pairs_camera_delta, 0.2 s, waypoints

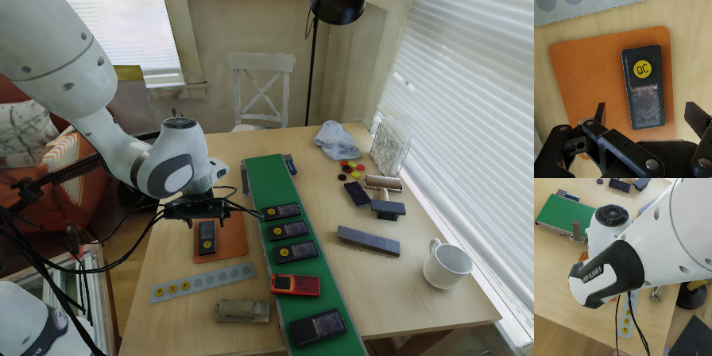R -177 141 767, 1 75 66, -100 4 -2, 89. Camera 679, -2 -74 -68

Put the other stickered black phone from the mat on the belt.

position x=-6 y=+15 z=+15 rotation rx=+0.7 ry=-5.4 rz=-5.7 grip=+1
